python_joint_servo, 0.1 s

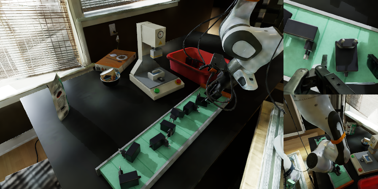R joints -24 13 0 -157 134 157 14, 332 -130 73, 49 9 -87, 19 -98 1, 69. Camera 191 502 535, 51 -63 -59, -80 -60 -4
arm.servo_j([-0.417, 0.230, 0.001, -2.748, 2.331, 2.749, 0.249])
arm.gripper.move(0.069)

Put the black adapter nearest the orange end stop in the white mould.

arm.servo_j([-0.412, 0.277, 0.001, -2.717, 2.343, 2.738, 0.235])
